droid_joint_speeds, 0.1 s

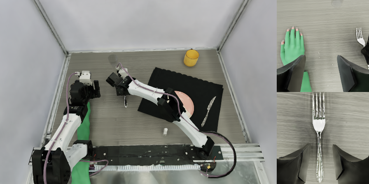R joints 53 143 126 -47 29 40, 378 116 37, 61 4 -79, 11 -99 3, 39. L joints -4 58 32 3 -1 0, 336 288 157, 92 -5 -39, -5 -100 0, 60. Camera -160 14 945, 50 2 -86, -1 -100 -3

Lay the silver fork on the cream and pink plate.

[0.01, 0.05, 0.01, 0.01, 0.01, 0.01, 0.54, 0.00, 0.00, 0.00, 0.00, 0.00, 0.00, 0.31]
